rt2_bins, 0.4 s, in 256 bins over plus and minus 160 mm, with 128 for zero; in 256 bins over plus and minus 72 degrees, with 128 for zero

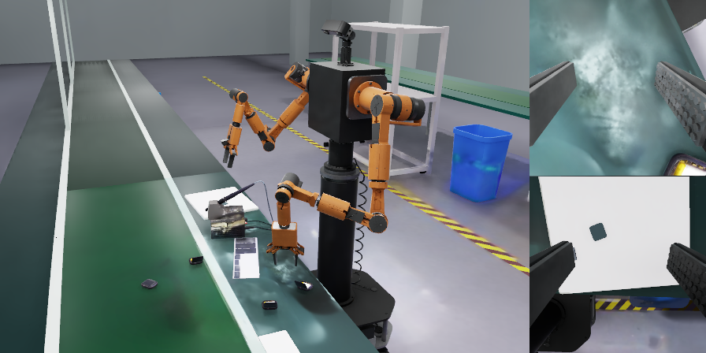R 378 -399 186, 25 2 -97, -1 -100 -2, 72. L 353 278 29, -17 -30 -94, -88 47 1, 65. Camera 938 1681 912, -32 -88 -34, -94 34 0

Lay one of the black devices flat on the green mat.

0 128 128 128 128 128 128 1 158 173 162 127 127 131 18
